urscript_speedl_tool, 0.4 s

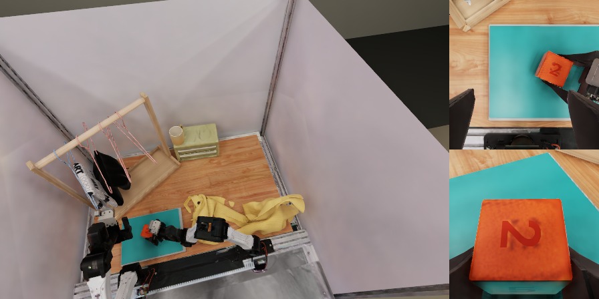R -410 1287 319, -97 14 20, 20 0 98, 62. L -472 1052 274, -17 65 74, 97 0 22, 87. Camera 1334, 0 83 56, 100 0 0

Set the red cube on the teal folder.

speedl(in_tool([-0.001, 0.000, 0.000, -0.01, 0.01, 0.00]), a=5) # right
rq_move(1) # right
speedl(in_tool([-0.001, -0.003, 0.000, 0.01, 0.00, 0.00]), a=5) # left
rq_move(0) # left
